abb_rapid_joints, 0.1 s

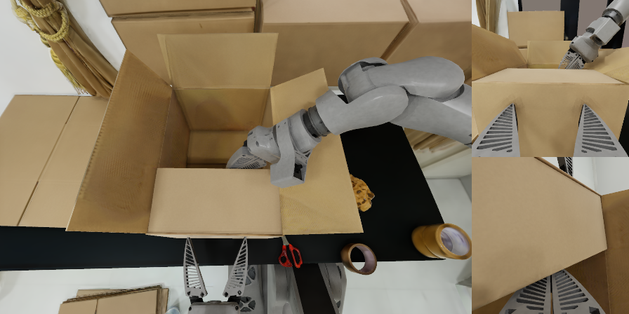R joints 3 -5 -82 -51 -13 44 48, 498 256 216, -8 65 -76, 8 76 64, 0. L joints 140 -3 -9 -130 -7 -22 -10, 324 284 202, 99 1 -15, 1 -100 0, 119. Camera 321 238 698, 40 0 -91, 0 -100 0
T_ROB_R: MoveAbsJ [3.4,-5.1,-82.2,-50.6,-13.3,43.7,48.0], vmax, fine, tool0;
T_ROB_R: g_MoveTo 0.0;
T_ROB_L: MoveAbsJ [140.1,-3.3,-9.2,-129.9,-7.1,-21.6,-10.0], vmax, fine, tool0;
T_ROB_L: g_MoveTo 119.3;

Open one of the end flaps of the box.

T_ROB_R: MoveAbsJ [2.2,-7.0,-82.4,-56.4,-13.7,39.9,48.3], vmax, fine, tool0;
T_ROB_L: g_MoveTo 119.7;
